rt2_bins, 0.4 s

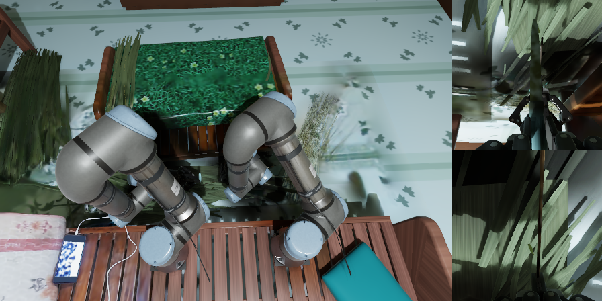R 367 29 -182, -10 42 -90, -97 -23 0, 2. L 326 143 -59, 17 -74 -65, 97 23 0, 18. Camera -110 14 1075, 46 -1 -89, -4 -100 -1

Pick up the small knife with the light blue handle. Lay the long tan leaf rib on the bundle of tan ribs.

0 128 128 128 128 128 128 255 134 110 128 128 128 128 254
